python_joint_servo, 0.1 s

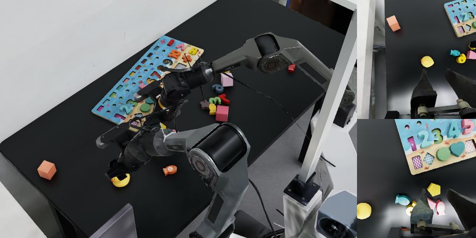R joints 49 136 -111 -20 59 64, 383 52 37, 30 -4 -95, -12 -99 1, 51. L joints -4 82 -37 -9 20 10, 312 266 107, 46 -7 -88, -15 -99 0, 49. Camera -267 723 1117, 43 -50 -75, -77 -64 -1
right.servo_j([0.860, 2.381, -1.931, -0.350, 1.031, 1.117])
right.gripper.move(0.051)
left.servo_j([-0.063, 1.430, -0.645, -0.150, 0.349, 0.181])
left.gripper.move(0.049)

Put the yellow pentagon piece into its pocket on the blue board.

right.servo_j([0.858, 2.375, -1.928, -0.351, 1.027, 1.119])
right.gripper.move(0.050)
